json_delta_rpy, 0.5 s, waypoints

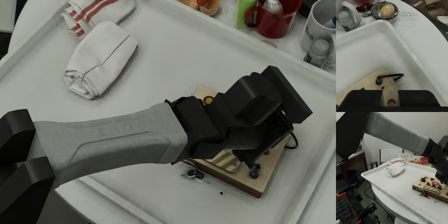R 574 -287 57, 67 -33 -67, -44 -90 0, 0. Camera 169 -383 817, 41 31 -86, 60 -80 0

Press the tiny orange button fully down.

{"arm": {"position": {"x": 4.4, "y": -2.5, "z": 6.5}, "rotation": {"roll": -0.2, "pitch": -1.1, "yaw": 0.0}}}
